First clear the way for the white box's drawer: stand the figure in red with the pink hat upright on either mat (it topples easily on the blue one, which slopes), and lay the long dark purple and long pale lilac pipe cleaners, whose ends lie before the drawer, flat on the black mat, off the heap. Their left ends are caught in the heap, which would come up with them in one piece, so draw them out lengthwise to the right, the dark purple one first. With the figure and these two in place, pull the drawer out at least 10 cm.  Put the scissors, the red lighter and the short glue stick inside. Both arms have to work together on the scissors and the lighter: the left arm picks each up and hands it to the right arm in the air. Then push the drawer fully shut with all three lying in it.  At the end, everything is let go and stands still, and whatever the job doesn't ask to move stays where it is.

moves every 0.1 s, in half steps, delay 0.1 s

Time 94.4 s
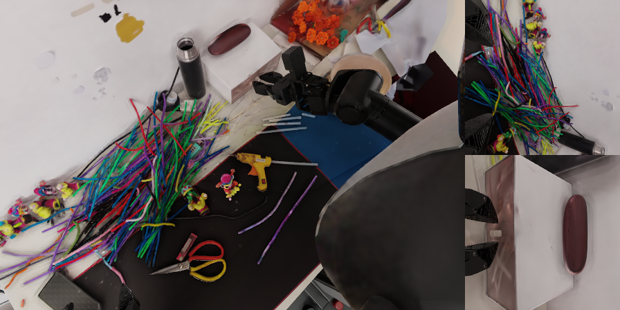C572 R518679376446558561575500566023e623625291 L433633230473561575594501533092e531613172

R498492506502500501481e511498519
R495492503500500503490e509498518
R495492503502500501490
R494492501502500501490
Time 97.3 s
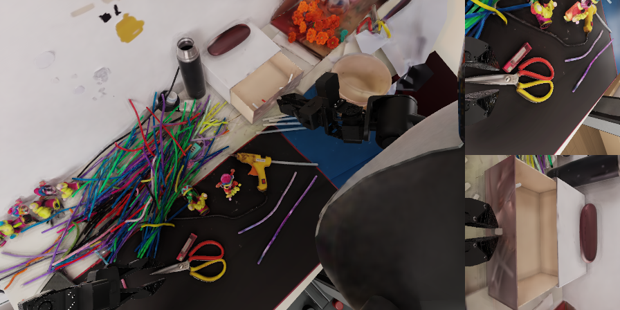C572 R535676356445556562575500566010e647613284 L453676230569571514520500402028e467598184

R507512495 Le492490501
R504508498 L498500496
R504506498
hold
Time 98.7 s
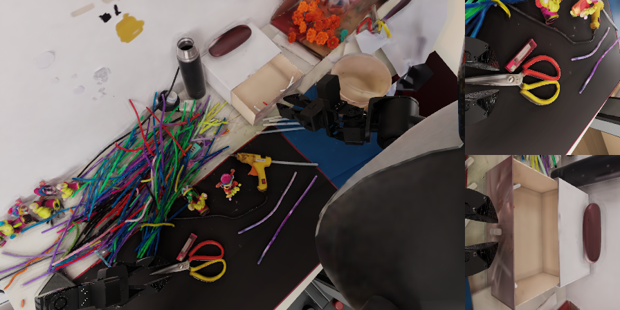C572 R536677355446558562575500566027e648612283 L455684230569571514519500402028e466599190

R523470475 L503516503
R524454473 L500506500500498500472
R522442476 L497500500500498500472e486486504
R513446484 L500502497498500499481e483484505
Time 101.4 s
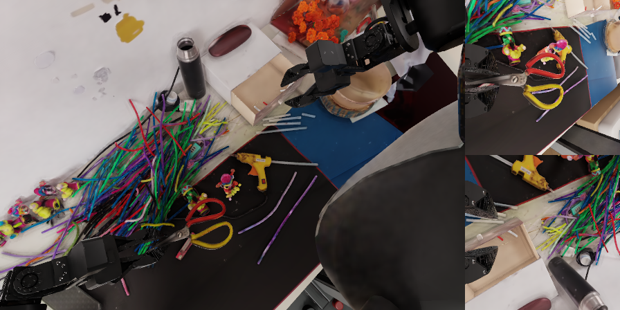C572 R531645341448585511474472592041e635593347 L461651252565571526538499407015e457565173

R472448509515440469500e413348602 L556462609503488500490
R481458511513452474500e435370571 L563476613503490500490
R490468515513464480500e452396546 L568486614504490501490
R495480519510484490500 L572490615506490499490
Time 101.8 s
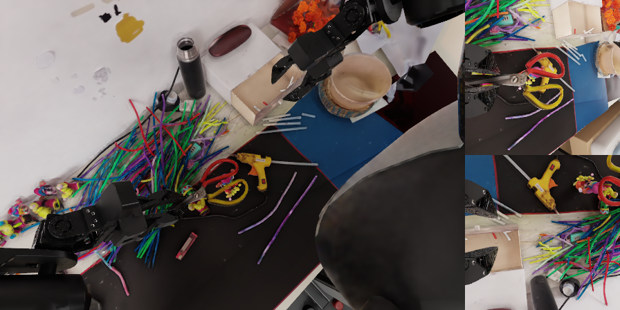C572 R527638340461592501441474576042e621573363 L471647274562572532547498412015e457570176

R497494510 L573490613504490498490
L573492613504488498490e511598563
L575490614504488498490e517596575
Re496480505 L575488614505488497490
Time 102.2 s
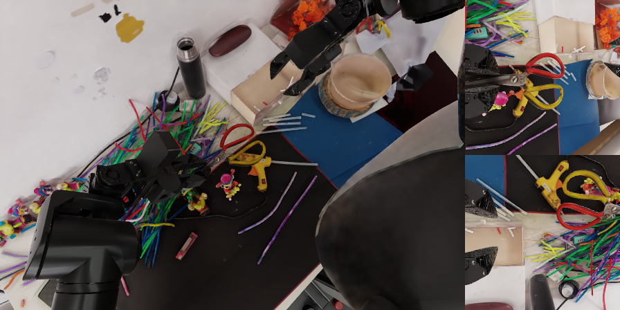C572 R526636342464593502437474573042e619567365 L484647295558572538556499417015e458586187

Re498476506 L575490614504490498490
R498496506 L570492605503492500490
L566492597504492498490
L547494569503494500490
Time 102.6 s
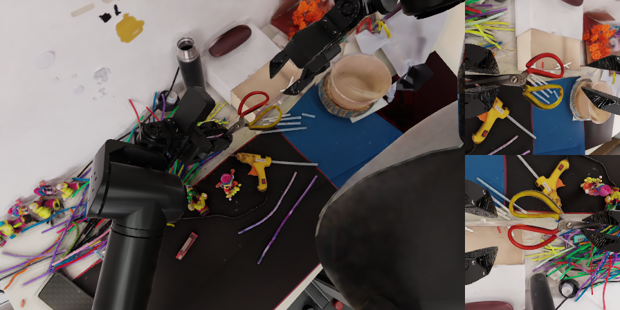C572 R526636342464593502437473573042e618565366 L497647317554572544563500422015e461600204

L533496545501496498490
Re500482503 L512496523e512516523
Re500484503 L505496509e510510510
R502498504
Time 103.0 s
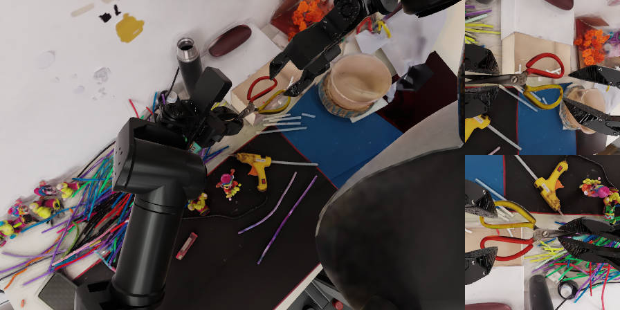C572 R526636341464593502437474573042e618564366 L502646324553571546565500424015e464604213

hold
hold
hold
hold
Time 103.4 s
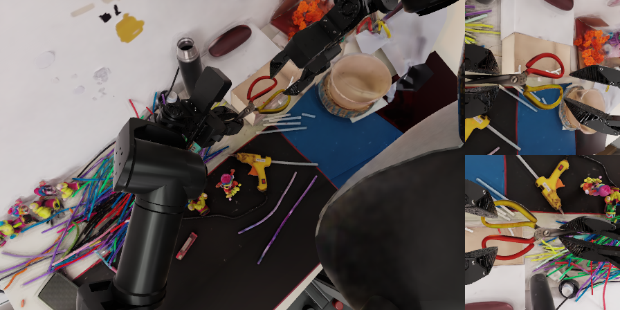C572 R526636342464593502437474573042e618563366 L502646325554571546565500424015e464605213

hold
hold
hold
R497510500500500500506
R493522502500502500506
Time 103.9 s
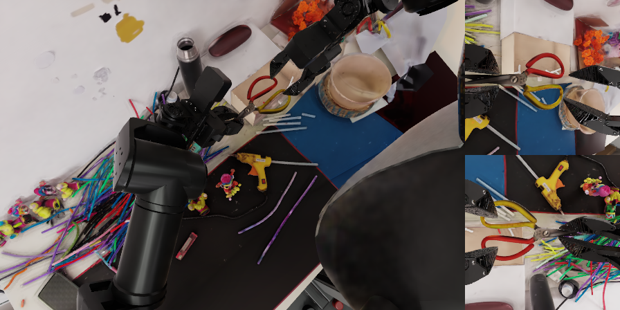C572 R526636342464593502437474573043e618563366 L502646325554571546565500424015e464605213

R489540501498504499505
R487554497
R487554497
R488550498
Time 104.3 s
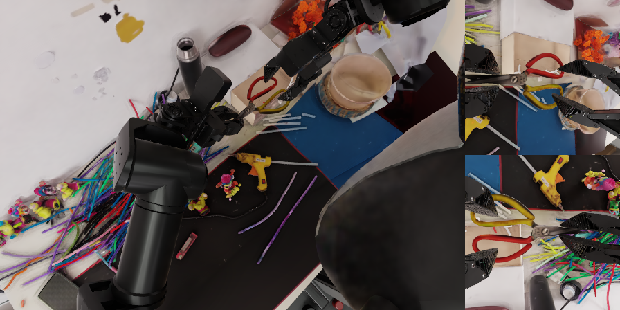C572 R523643342463593503438473574048e616566366 L502646325554571546565500424015e464605213

R491536498
R494526498
R497514497500500500460e490492502
R501506498500502500460e495488503
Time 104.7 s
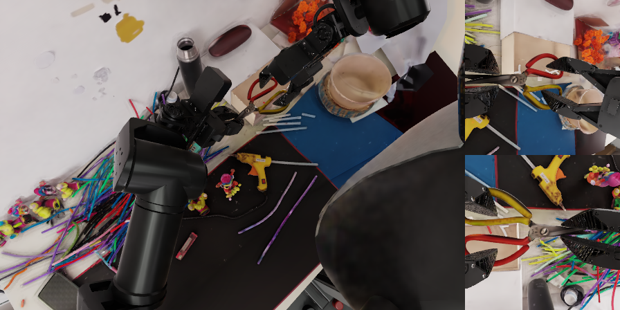C572 R521649342464593503438474574044e614569366 L502646325554571546565500424015e464605213

R502500501501500498461
R499500502500500500477 L500500500500500500481
R499500502500500500478 L500502500500500500481
R499500502500500500478 L500502500500500500481
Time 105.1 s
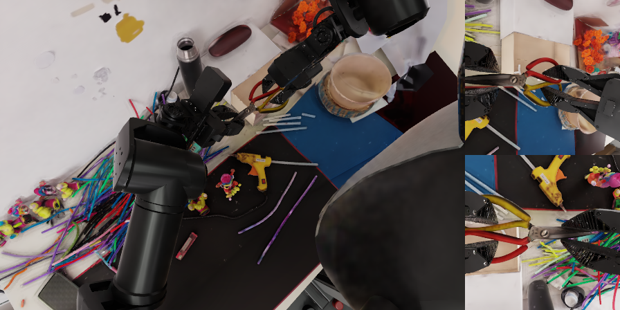C572 R522650342464593503438474574022e613567366 L502646325554571546565500424019e464605213

R500500500500500500478 L498500499500500500514
L498500499500500500511
L498500499500500500509
hold
R503500503 L491490492
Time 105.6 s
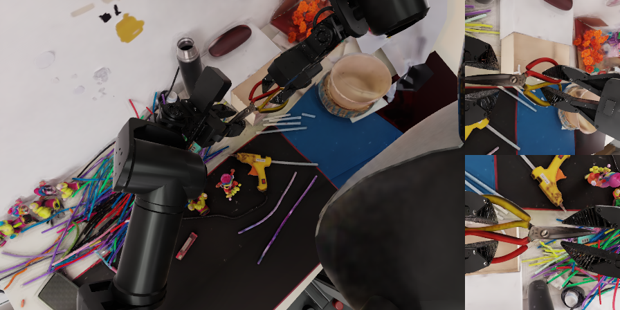C572 R522650342464593503438474574022e613567366 L502646325554571546565500424028e464605213

R508500506 L484480485
R517500517 L468472466
R526500526501502498490e531474499 L459470449499498502500
R533502539499508492490e520476501 L446484423500492503500
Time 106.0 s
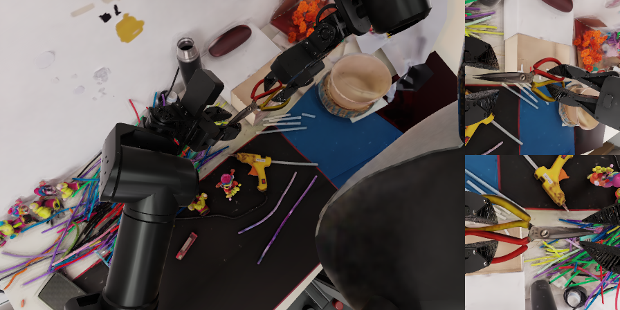C572 R524650344464593503439474575022e616566366 L498642320554571546565499424028e463602207

R535502549498514486490 L443498405502490501500
R531504564496522479490 L438514389499488502500
R527506565496526473490 L435518383499488502500
R519504569497528472490 L434522378497488500500e525416374
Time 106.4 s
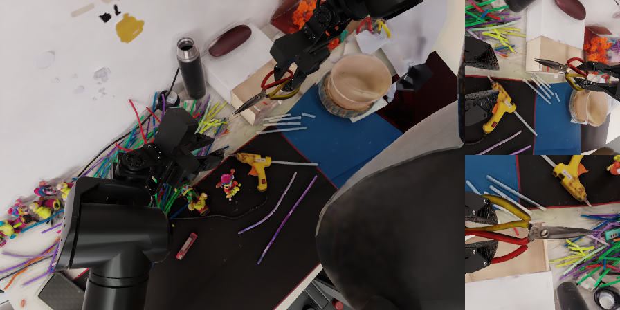C572 R532652354477597504445484582022e617563367 L488641301551570550570500428028e463592186

R519504566496528473490 L436524379496486502500e531410389
R509502543497518485490 L459516423496490502500
R511502537497516485490 L457518419496492502500
R520506542496520479490e455474505 L448520399500490500500
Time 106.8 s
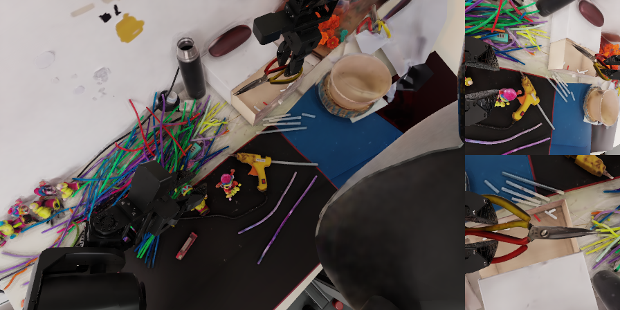C572 R535653365494600503458494590022e608561368 L478644282547571553574500433028e469579166

R513504544498518483490e461472504 L442542381497486500500
R508500535499512489490 L448552383498484499500
R503500515499504494490 L461566389498484499500
R501498506 L464578391498484499500
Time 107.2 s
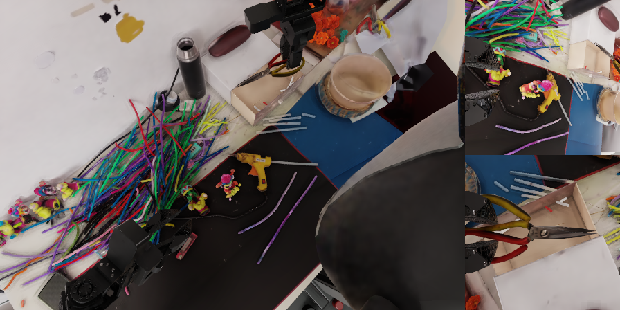C572 R538654372504600501467500594022e601558368 L468652261543571556579501438028e484580155

L476584406498486499500
Re494478501 L477586417498488499500
Re493472502 L490580446498492499500
R501496506 L492574468498494499500
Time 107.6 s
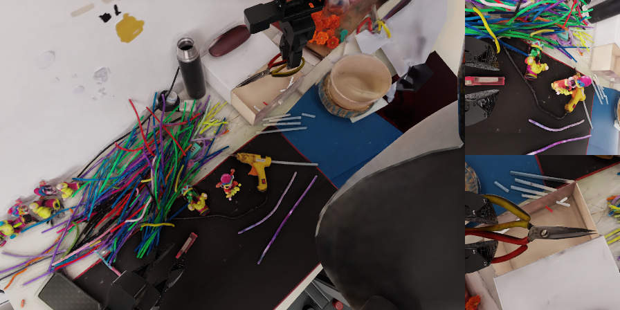C572 R538654372505600501467501594022e601556369 L463668243539571559583501445028e493583152

L498550490
L498536496
L499516502e504516508
Re494482501 L499506502e505512504
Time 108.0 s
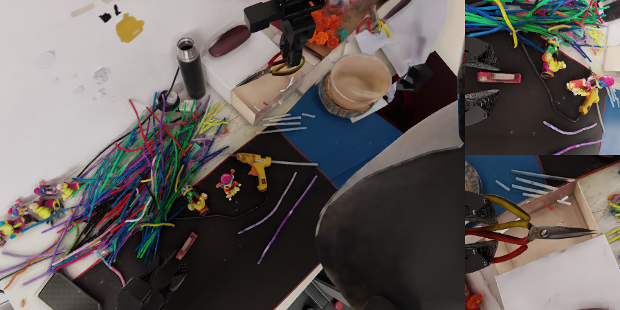C572 R538654372505600501467500594022e600555369 L463677240538571560584500446028e493586153

Re494484501
hold
hold
hold
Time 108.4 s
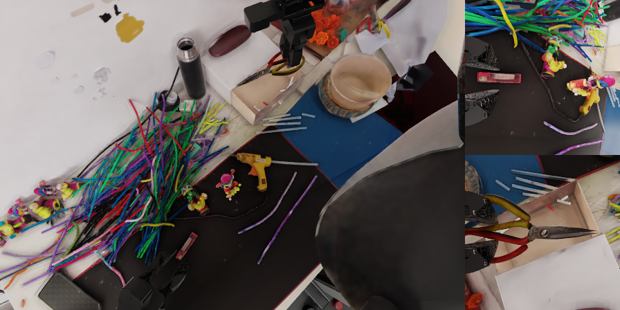C572 R538654372505600502467500594022e600553369 L463678241538571560584500446028e494588154

hold
hold
hold
hold
hold
